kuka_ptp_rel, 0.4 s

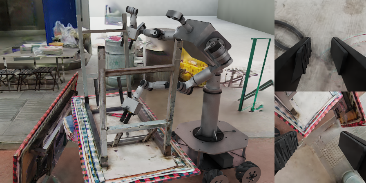R joints 158 7 -51 -110 102 131 6, 295 -526 993, 31 -1 -95, 60 -77 20, 72. L joints -7 107 -36 -29 7 75 -93, 500 44 590, 55 17 -82, 30 -95 1, 34. Camera 1001 1674 1430, -32 -88 -34, -94 35 0

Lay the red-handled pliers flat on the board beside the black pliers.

L: PTP_REL {A1 1.05, A2 -3.04, A3 -0.87, A4 -13.32, A5 -1.39, A6 4.27, A7 11.86}
L: GRIP(71.7)
